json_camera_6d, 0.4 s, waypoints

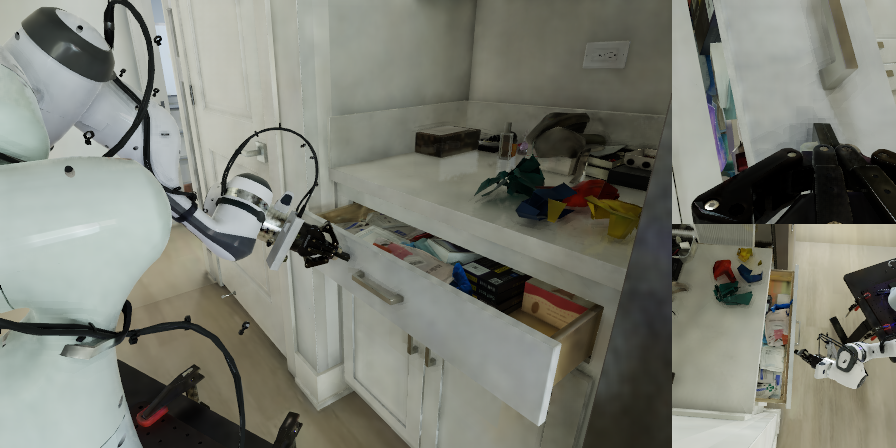R 21 79 993, 88 40 24, -46 84 29, 0. Camera 316, -3 -93 -38
{"arm": {"position": [0.021, 0.079, 0.993], "rotation": [0.080, 0.370, -0.926, -0.462, 0.837, 0.294], "gripper": 0.000}}

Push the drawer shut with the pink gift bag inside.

{"arm": {"position": [0.077, 0.068, 1.034], "rotation": [0.081, 0.374, -0.924, -0.472, 0.831, 0.295], "gripper": 0.000}}
